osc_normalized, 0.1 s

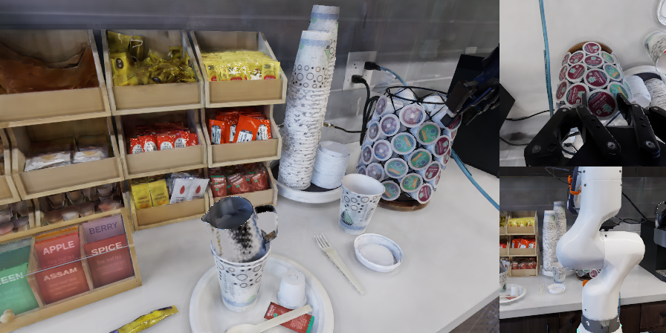R 593 -120 243, 40 -5 -91, 12 99 0, 50. Camera 251 529 436, 79 -40 -48, -43 -90 4

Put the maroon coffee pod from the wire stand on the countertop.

[-0.040, 0.004, 0.008, 0.000, 0.000, 0.000, 0.78]
